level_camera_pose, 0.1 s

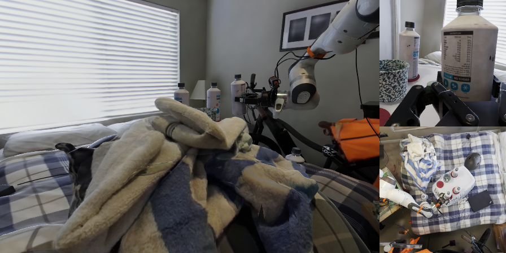R 228 101 987, -97 -1 26, 26 -11 96, 66. Camera 479, 0 24 97, 100 -1 0
R557525497403499526526489596066

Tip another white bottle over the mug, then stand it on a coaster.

R556533501404491527527500596026
